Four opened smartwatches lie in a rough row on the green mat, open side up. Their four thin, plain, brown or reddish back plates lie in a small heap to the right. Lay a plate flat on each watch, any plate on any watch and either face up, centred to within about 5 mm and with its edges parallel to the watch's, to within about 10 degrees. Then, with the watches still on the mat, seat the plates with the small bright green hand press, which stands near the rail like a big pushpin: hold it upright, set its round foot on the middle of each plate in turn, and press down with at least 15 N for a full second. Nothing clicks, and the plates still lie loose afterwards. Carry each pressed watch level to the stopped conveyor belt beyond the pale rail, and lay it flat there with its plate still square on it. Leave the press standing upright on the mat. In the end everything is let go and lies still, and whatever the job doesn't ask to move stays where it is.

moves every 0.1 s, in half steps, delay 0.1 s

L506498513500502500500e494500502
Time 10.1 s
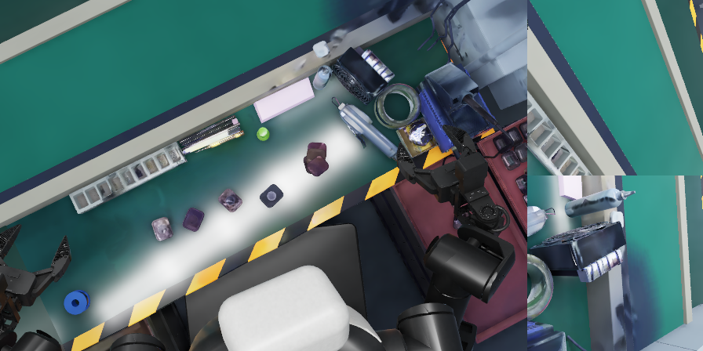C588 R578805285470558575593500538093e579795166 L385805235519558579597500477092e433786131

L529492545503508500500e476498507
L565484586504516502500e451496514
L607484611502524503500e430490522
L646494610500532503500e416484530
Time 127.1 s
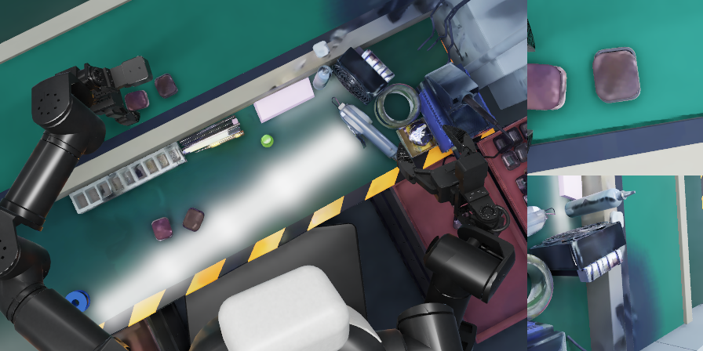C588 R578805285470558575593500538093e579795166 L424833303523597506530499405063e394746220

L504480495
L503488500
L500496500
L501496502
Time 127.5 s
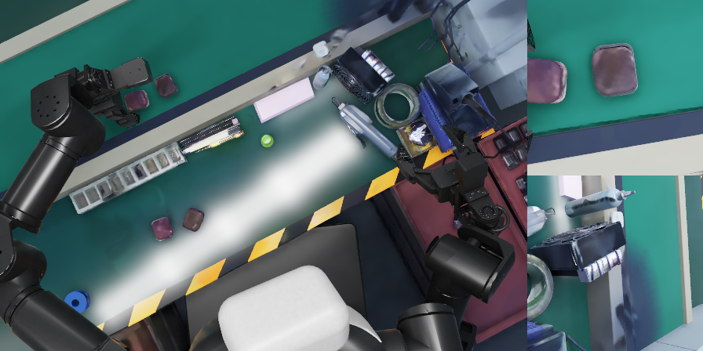C588 R578805285470558575593500538093e579795166 L424831303523597506530499405063e393745219

L501496502
L501496502
L501496502
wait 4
L502500496501502502500e497500495
L507502485502508503500e491496491
L513508469502516506500e485494486
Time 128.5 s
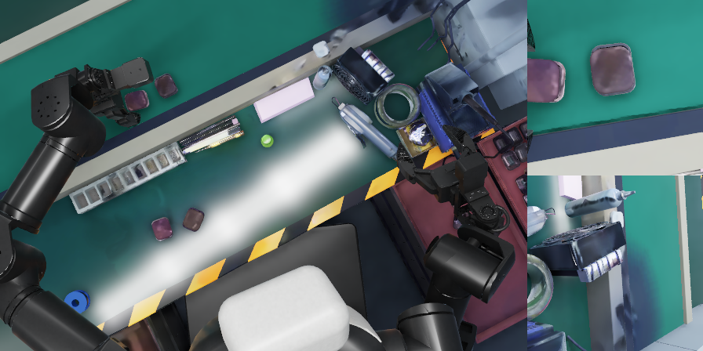C588 R578805285470558575593500538093e579795166 L425831301522597507527500404063e392744218

L519514450501524509500e482490481
L529518433501530512500e477488474
L536520416500534510500e475486471
L545524397499536508500e473486465
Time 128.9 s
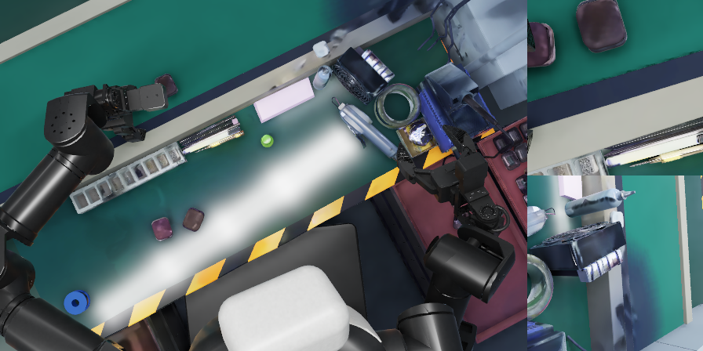C588 R578805285470558575593500538093e579795166 L432834288517598504506503400063e388742213

L550524382499538506500e472486461
L556522368497538502500e473486458
L558516359494538499500e473486458
L561508357494536495500e476486458
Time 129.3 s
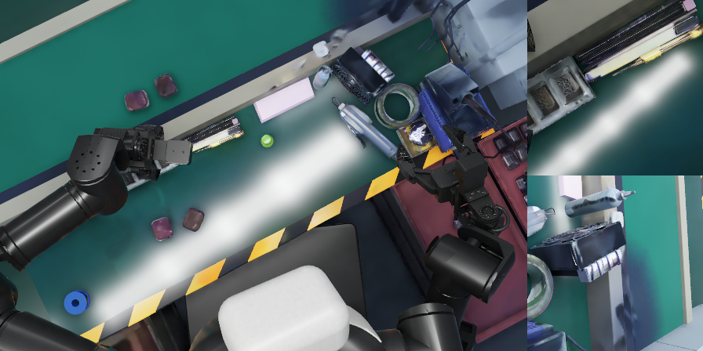C588 R578805285470558575593500538093e579795166 L443837262516599498480501402063e383739205

L562502362494532492500e479488459
L558496374496526491500e482490464
L551492391496520491500e487492470
L539490416495516493500e491494477
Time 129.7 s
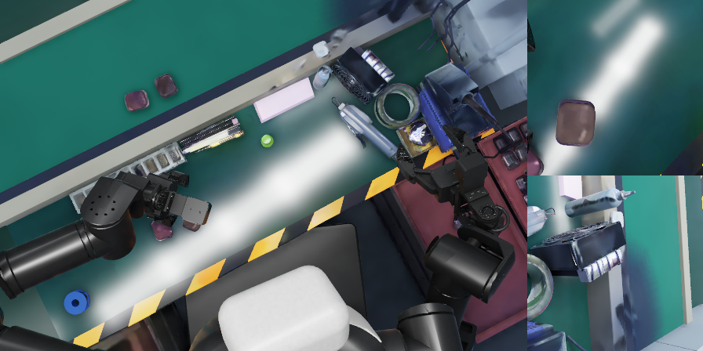C588 R578805285470558575593500538093e579795166 L453836241521597492465500406063e380738199

L523494450497510495500e495498486
L510498479e497498492
L501502494
hold
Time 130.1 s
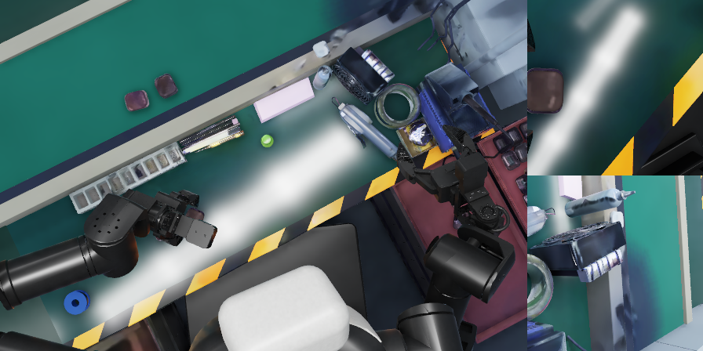C588 R578805285470558575593500538093e579795166 L456835235522597490461500408063e379737197

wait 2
L499514498
L499526498
L499526498
L500526497
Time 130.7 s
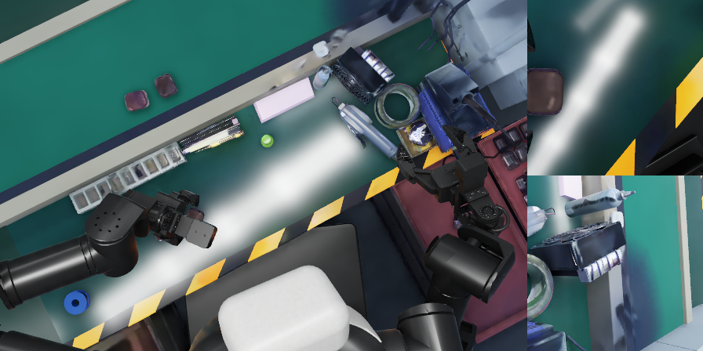C588 R578805285470558575593500538093e579795166 L456838235523597490461500408063e379738197

L500528500
L499532498
L499532498
L498528497
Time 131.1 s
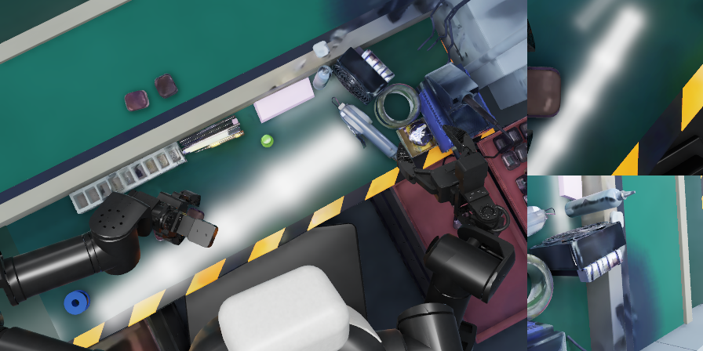C588 R578805285470558575593500538093e579795166 L456844235523597490461500408063e380740199

L498530497
L499532498
L500534497
L500524497
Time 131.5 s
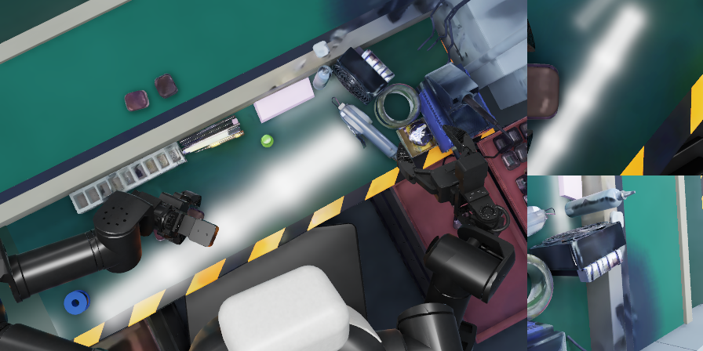C588 R578805285470558575593500538093e579795166 L456849235523597490461500408063e381742200

L499522498
L500524500
L499526498
L500526497
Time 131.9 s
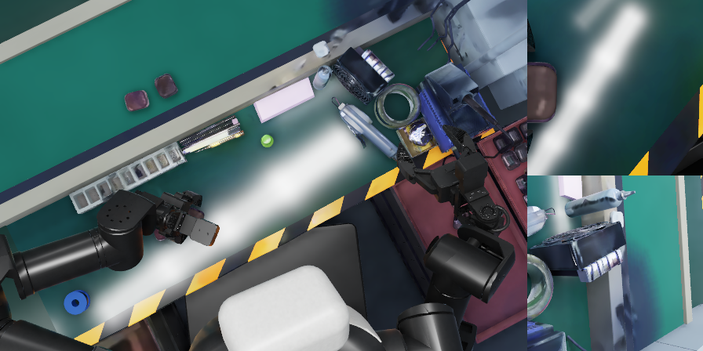C588 R578805285470558575593500538093e579795166 L456853235523597490461500408063e382744201

L499516498501500502494
L499508498500500500494
L499502498500500500489
L499502498500500500489
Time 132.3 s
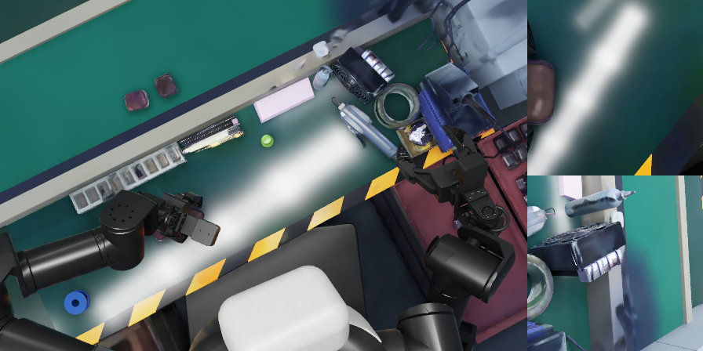C588 R578805285470558575593500538093e579795166 L456855235523597490461500408057e382745202

L498502501500500500489
L500502500500500500489
L499502498500500500489
L500502500500500500489
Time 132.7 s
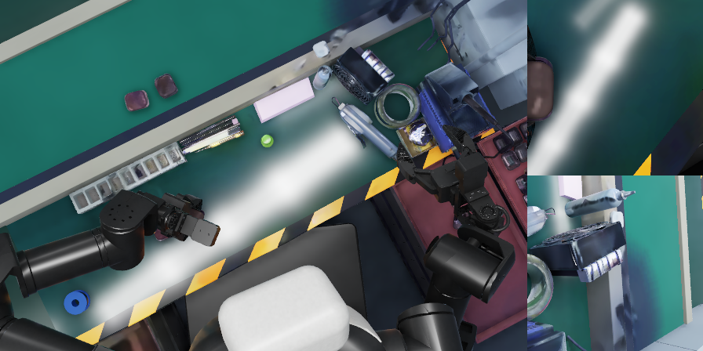C588 R578805285470558575593500538093e579795166 L456855235523597490461500408048e382745202

L500502500500500500494
L500502500500500500494
L498490501500500500494
L497478502500500500504
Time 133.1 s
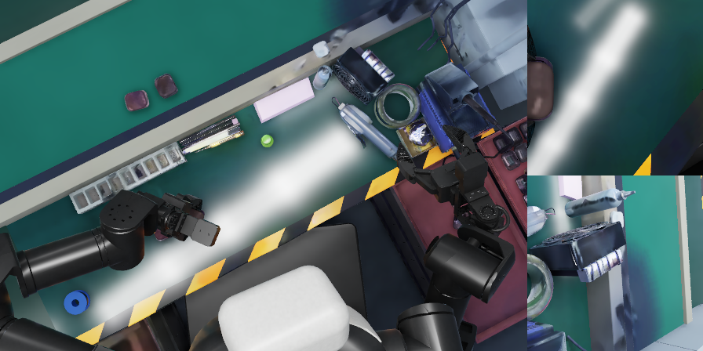C588 R578805285470558575593500538093e579795166 L456854235523597490461500408047e382744201

L498474504
L499472508
L495472511
L495468513
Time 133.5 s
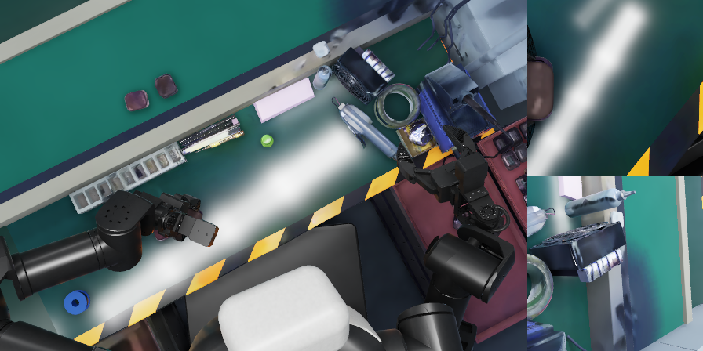C588 R578805285470558575593500538093e579795166 L455850236522597490461499408047e381742200

L495468513
L496468512
L495468513
L495468513
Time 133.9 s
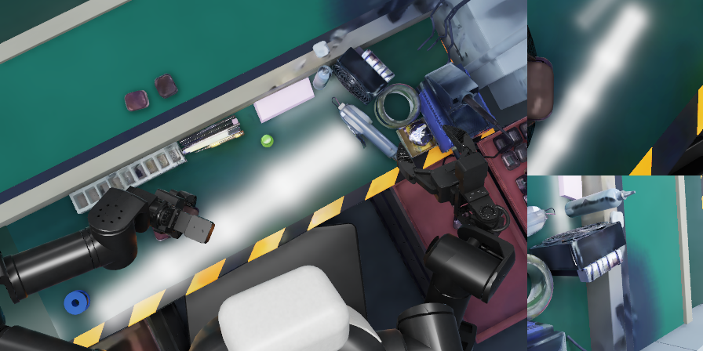C588 R578805285470558575593500538093e579795166 L453845237522597490461499408047e380740199

L495468513
L495468513
L495468513
L495468513
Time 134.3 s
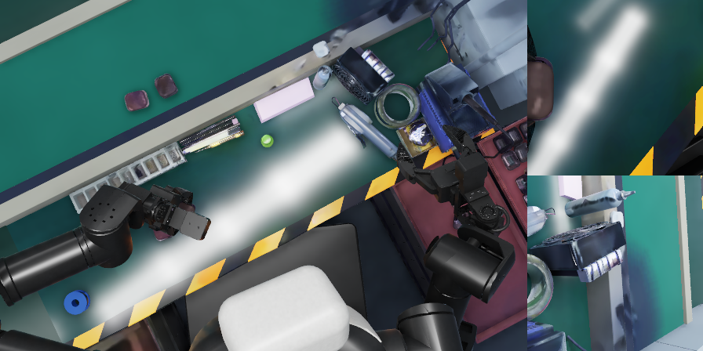C588 R578805285470558575593500538093e579795166 L452839239522597490461499408047e379738197

L499476508
L499476508
L496474508
L496472512
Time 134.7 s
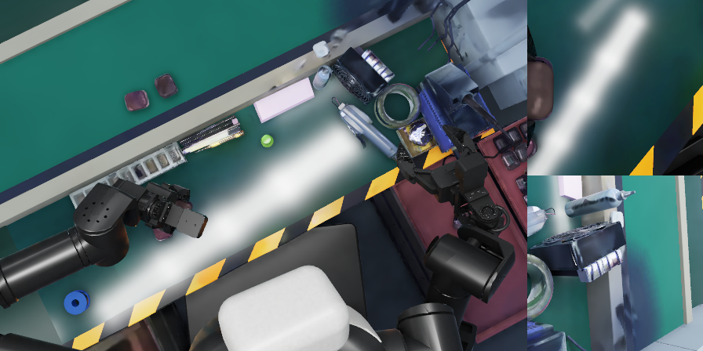C588 R578805285470558575593500538093e579795166 L451835241523597490461499408047e378736196

L499482508
L501492504
hold
hold
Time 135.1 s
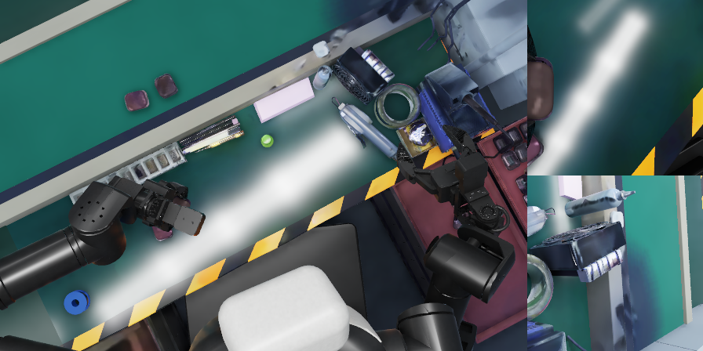C588 R578805285470558575593500538093e579795166 L450833242523597490461500408047e378735196

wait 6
L495500511501496502500e501502504
L477506540501486504500e504504512
L452510582503470508500e508508521
L428512621506456508500e512510528
L413508641507448507500e516514533
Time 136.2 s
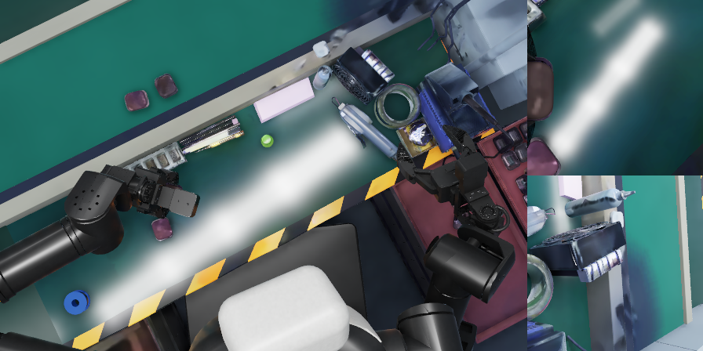C588 R578805285470558575593500538093e579795166 L442834255520598496479500402047e379737199

L399502649506440505500e518516536
L394498645507434503500e521520537
L395494632504432499500e522522536
L402496608502434496500e521522534
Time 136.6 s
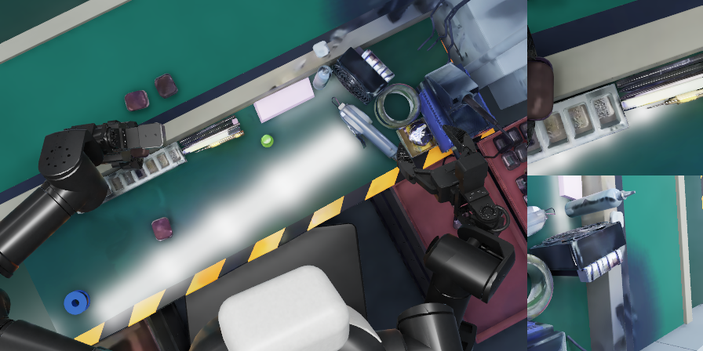C588 R578805285470558575593500538093e579795166 L420833286518598509529503404047e383740206

L413498585500438493500e521522530
L429502559499446491500e519520523
L447504539499460491500e514516517
L468504520498476494500e510510510
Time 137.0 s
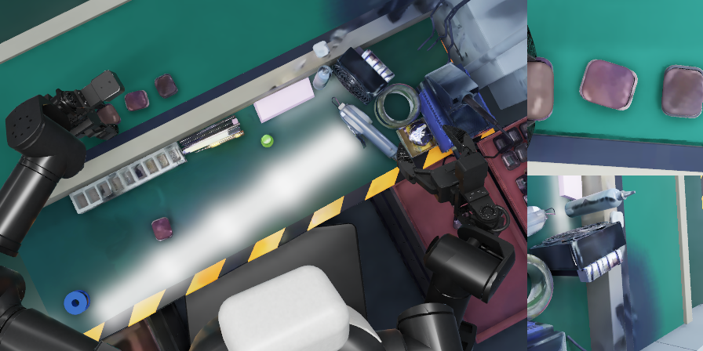C588 R578805285470558575593500538093e579795166 L407833296519597514557501418047e386743210

L486504508499490498500e505506507
L500504503
L503504500
hold
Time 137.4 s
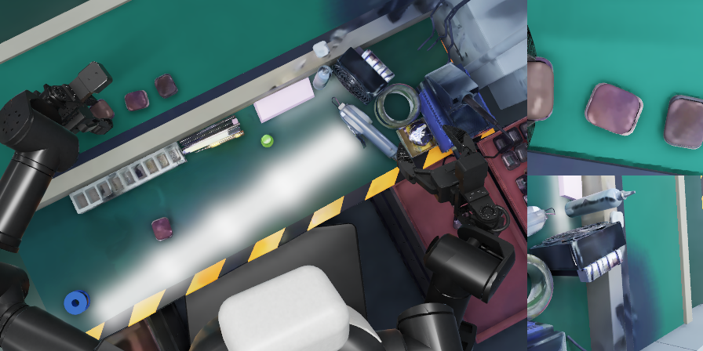C588 R578805285470558575593500538093e579795166 L406833297520597514560500420047e387744211

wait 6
L499512498
L499524498
L502522499
L503520500
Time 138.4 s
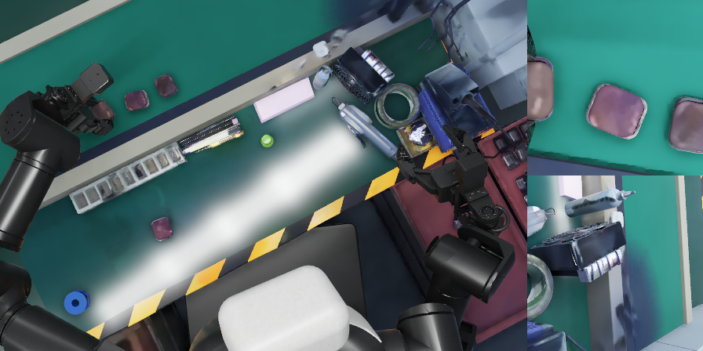C588 R578805285470558575593500538093e579795166 L406837297519597514560500420047e387745211

L503520500
L502516499
L502514499
L502516499
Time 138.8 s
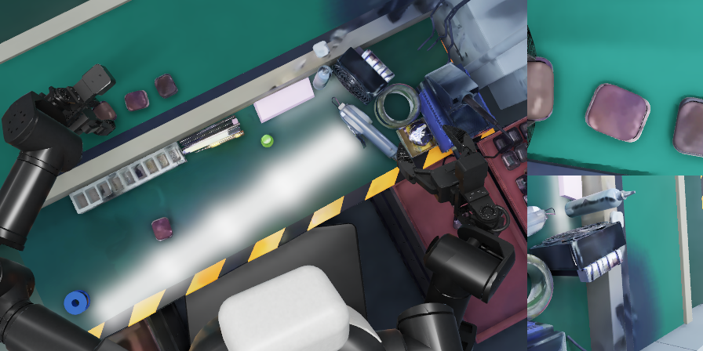C588 R578805285470558575593500538093e579795166 L406840298519597515560500420047e388747211

L500512497500500500517
L502504499500500500517
L502500499500500500514
L503500498499500498506
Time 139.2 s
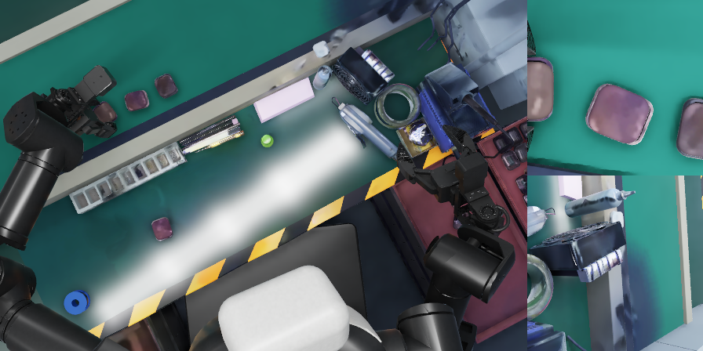C588 R578805285470558575593500538093e579795166 L405841297519597515561500420062e388747212

hold
hold
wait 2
L500488500
L500476500
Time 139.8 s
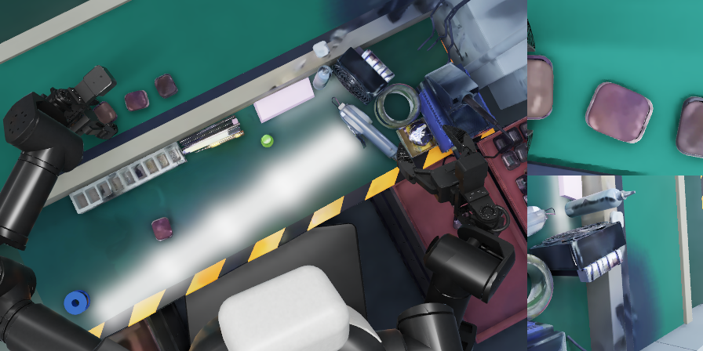C588 R578805285470558575593500538093e579795166 L406841297520597514561499420063e388747211

L500470500
L499472496
L503472490
L501476492
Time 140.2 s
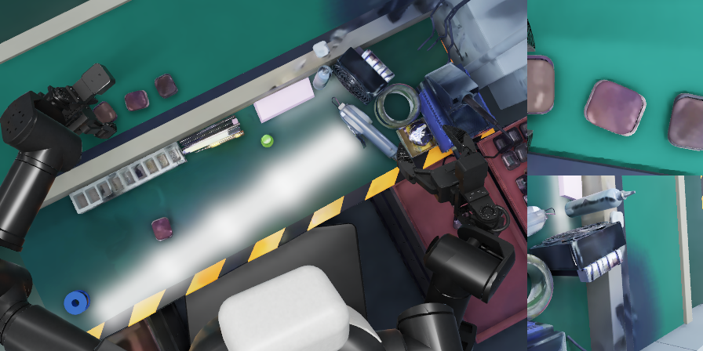C588 R578805285470558575593500538093e579795166 L407835296520597514561499420063e387745211

L499486496
L499494498
L499498498
hold
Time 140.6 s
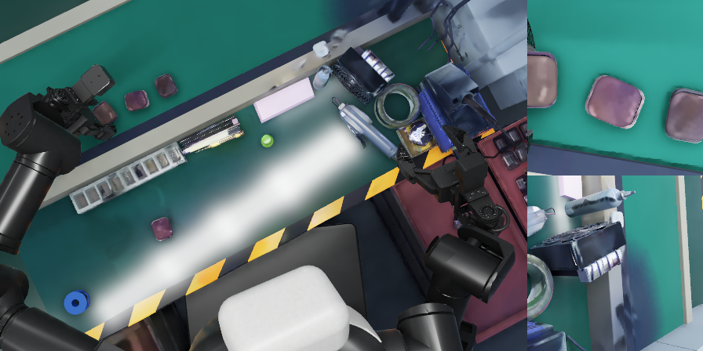C588 R578805285470558575593500538093e579795166 L407834296520597514561499420063e386743210

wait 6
L504500499e499498498
L519500492503502500500e497494495
L538500481504506502500e493488493
L557504463502508503500e490484490
L568506443502510506500e489482488
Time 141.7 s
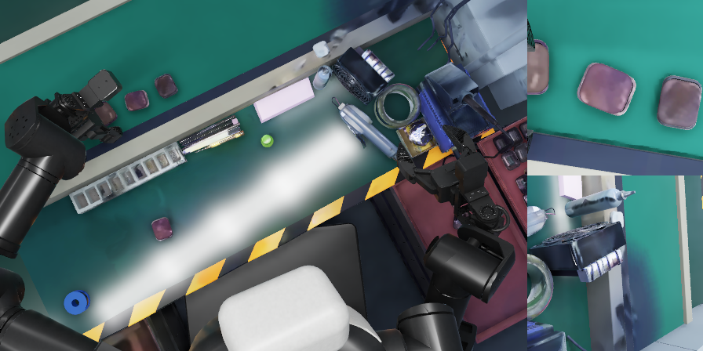C588 R578805285470558575593500538093e579795166 L414833293519597516559502419063e385742208

L575510418499514508500e487478485
L574512392494516509500e486476483
L569514371492518510500e485476479
L559512354491518511500e484478474
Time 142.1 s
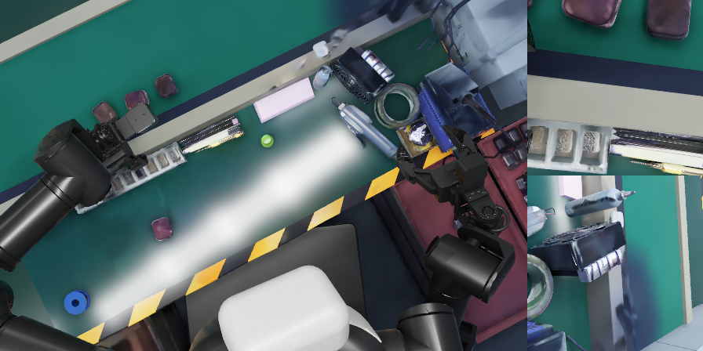C588 R578805285470558575593500538093e579795166 L428835273514598513551504414063e382737205

L549510344490520510500e484480474
L538504344490522510500e486482473
L523498352490520510500e488484476
L518494373491518509500e492488481
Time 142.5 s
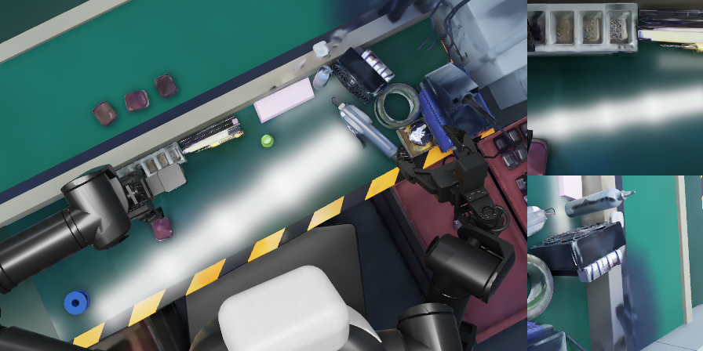C588 R578805285470558575593500538093e579795166 L436836240508600504538501407063e379734200

L511494404493514507500e494492487
L506496442496510505500e498496494
L501498477e498498497
L500500493
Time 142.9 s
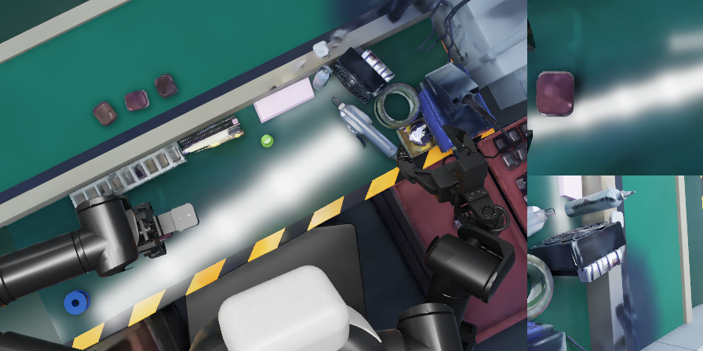C588 R578805285470558575593500538093e579795166 L437835230505600502533500405063e379733198

hold
hold
hold
L499514498
L499526498
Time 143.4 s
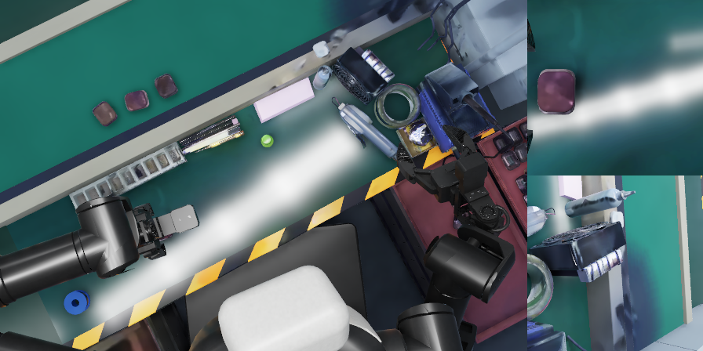C588 R578805285470558575593500538093e579795166 L437836230505600502532501405063e379733198

L499524496
L502524496
L502528499
L502534499
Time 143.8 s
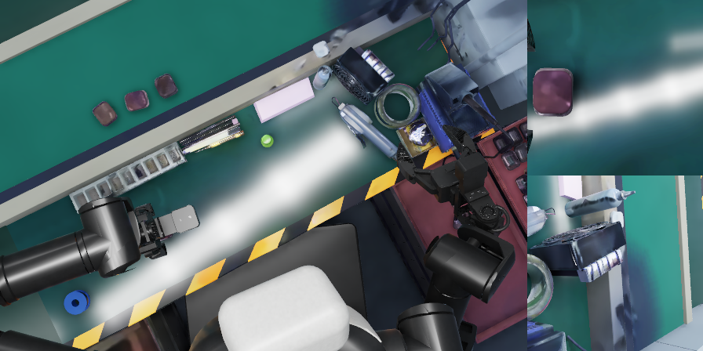C588 R578805285470558575593500538093e579795166 L437841230505600502533500405063e379735199

L500534497
L500528497e505500511
L500528497e504498512
L500530500
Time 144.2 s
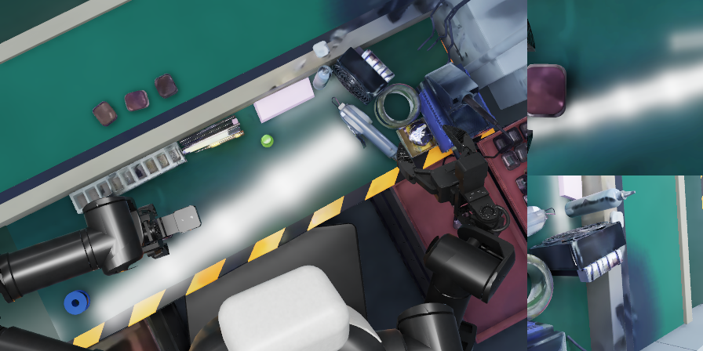C588 R578805285470558575593500538093e579795166 L437847230505600502533500405063e380736201

L498532501
L499524498
L499522496
L502524499
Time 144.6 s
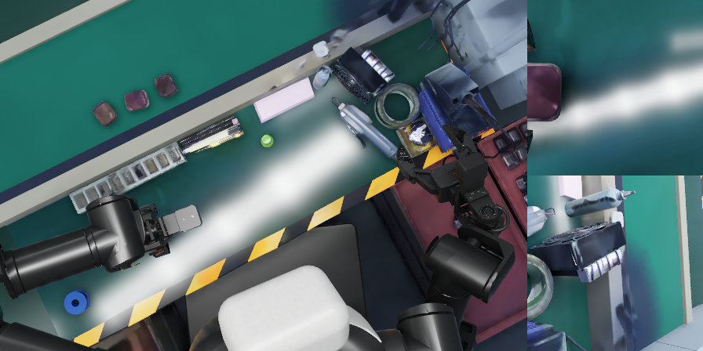C588 R578805285470558575593500538093e579795166 L437851230505600502533500405063e381737202

L500526497
L500526500
L500516497499500498494
L500508500499500498494
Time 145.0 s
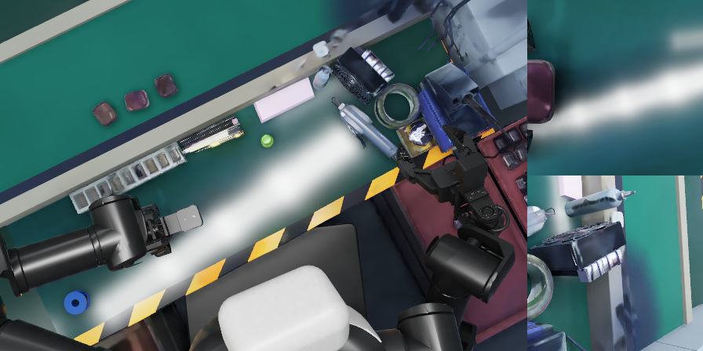C588 R578805285470558575593500538093e579795166 L437855230505600502532500405062e381739203

L499502498500498500489
L498502501500498500489
L500502500500500500489
L498500501500500500489
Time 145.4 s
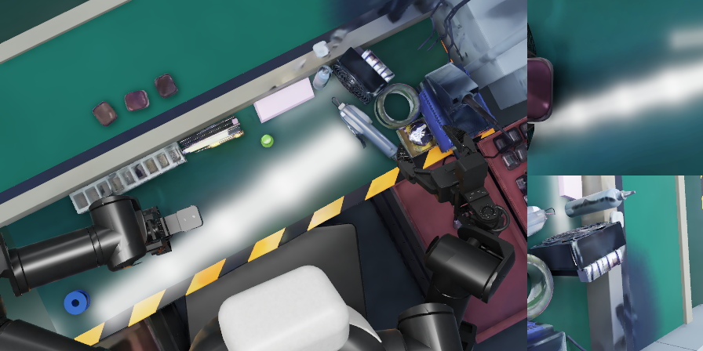C588 R578805285470558575593500538093e579795166 L437855230505600502533500406050e381739203

L500500500500500500489
L500500500500500500494
L500500500500500500494
L498488501500500500494
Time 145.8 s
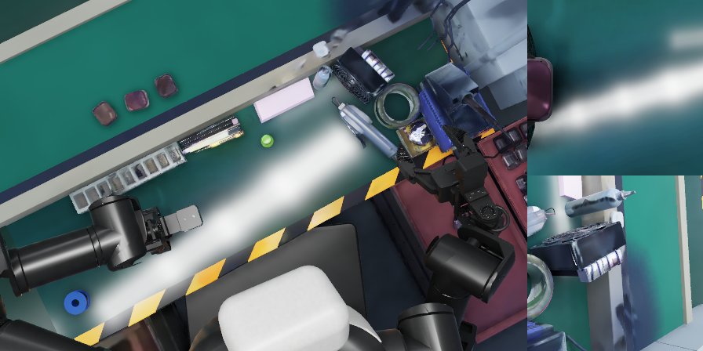C588 R578805285470558575593500538093e579795166 L437855230505600501533500406050e381739202

L498476501500500500504
L500476503
L499476508
L496472508
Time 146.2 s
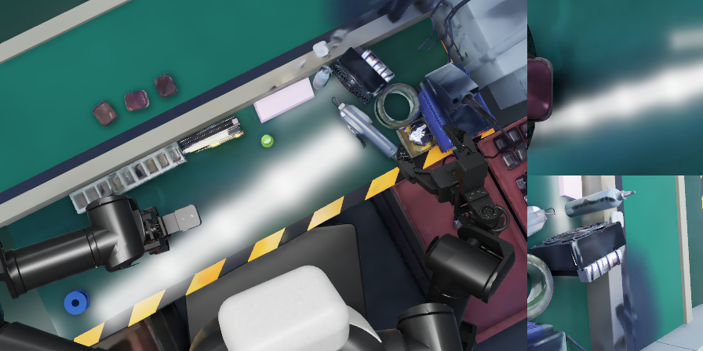C588 R578805285470558575593500538093e579795166 L436851230505600501533499406050e380737201

L494468512
L495470513
L495470513
L494470512
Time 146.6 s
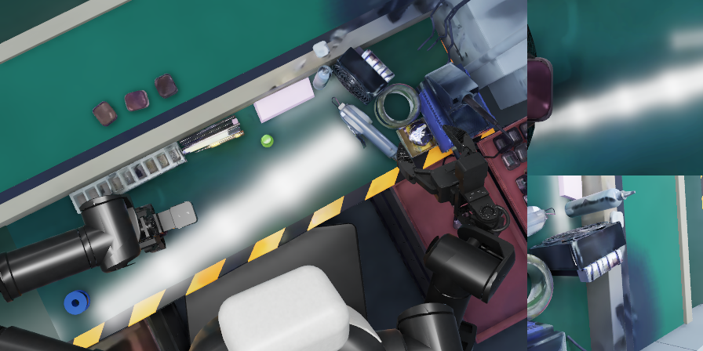C588 R578805285470558575593500538093e579795166 L435845232505600501533499406050e379734200

L494470512
L492470513
L495468513
L495468513e497478500
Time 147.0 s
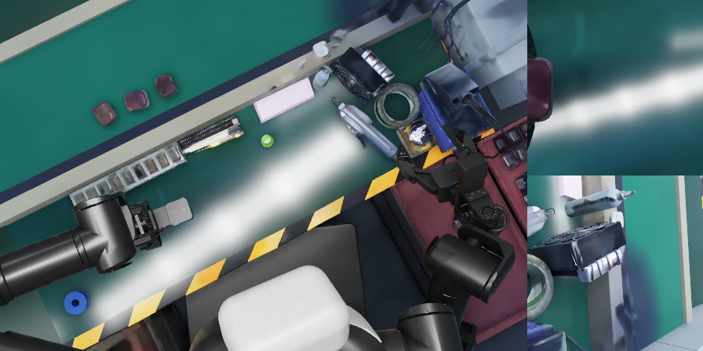C588 R578805285470558575593500538093e579795166 L433840233505600501533499406050e378731198

L494470512e497476500
L495482506
L496482505
L495476506
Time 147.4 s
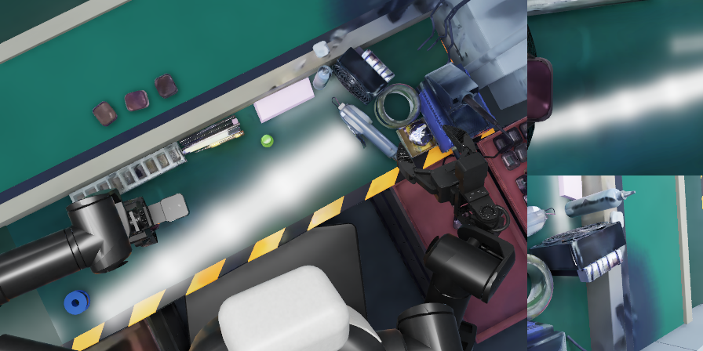C588 R578805285470558575593500538093e579795166 L432836235505600501533499406050e378728197

L494474509
L497486507
L501494502
hold
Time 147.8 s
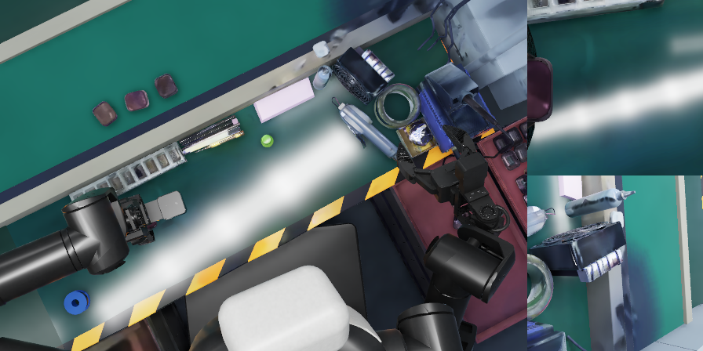C588 R578805285470558575593500538093e579795166 L431833236505600501533500406050e378727197

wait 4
L497500507e501500504
L487502524501496502500e503502508
L472506547501490504500e506504515
L459506570502484506500e509506523
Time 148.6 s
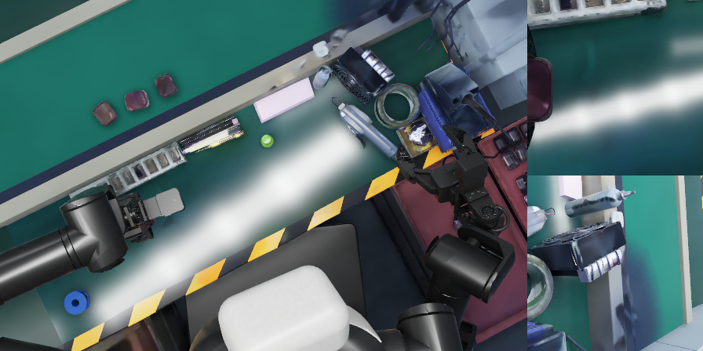C588 R578805285470558575593500538093e579795166 L428833242504600502537500407050e378728198

L447506588505480507500e511508526
L438506600503476505500e512510528
L432504606503472505500e515514531
L429502608505470504500e517516535
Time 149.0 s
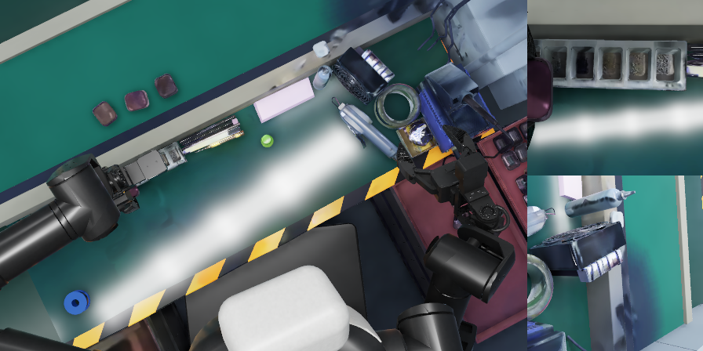C588 R578805285470558575593500538093e579795166 L417834259500600504550504414050e380729203

L427500602503470500500e519518533
L427502595502468499500e519520533
L430502585502466499500e521524534
L434504570500466497500e522524531
